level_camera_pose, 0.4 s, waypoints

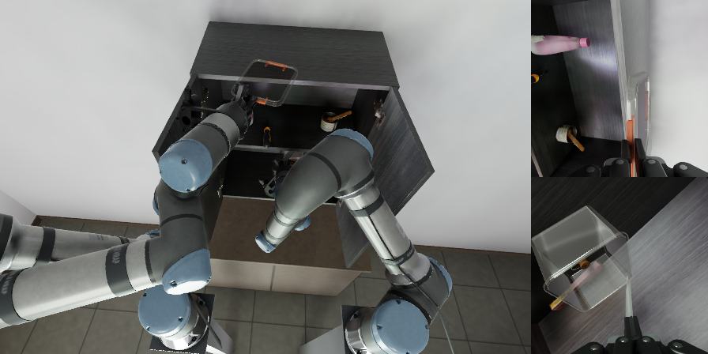R 107 983 750, 8 52 85, -72 -56 41, 2. L -23 451 533, 32 31 89, 10 -95 29, 8. Camera 1180, 2 82 57, 100 -2 0
R527746438508552585428444541002 L494613383532531589510405529008

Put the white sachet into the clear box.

R526772454505576565412473538000 L494613383532531589510405529000
